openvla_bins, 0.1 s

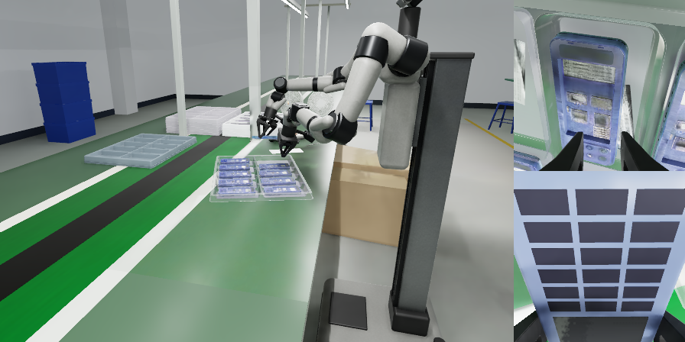R 29 -165 1666, -31 93 17, -40 4 -91, 54. L 109 -73 1461, -17 82 54, 9 56 -82, 20. Camera 477, 0 -95 -32

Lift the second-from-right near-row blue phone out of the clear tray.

124 132 134 141 127 128 40 127 132 129 116 127 132 58
